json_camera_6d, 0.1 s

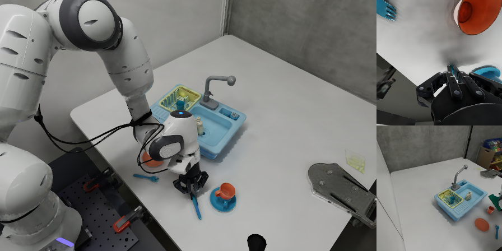R 18 261 922, 11 87 48, 94 -24 23, 14. Camera 878, 1 -67 -74
{"arm": {"position": [0.018, 0.261, 0.922], "rotation": [-0.317, -0.425, 0.848, 0.942, -0.243, 0.231], "gripper": 0.014}}

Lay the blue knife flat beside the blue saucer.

{"arm": {"position": [0.016, 0.260, 0.919], "rotation": [-0.316, -0.425, 0.848, 0.943, -0.239, 0.232], "gripper": 0.000}}
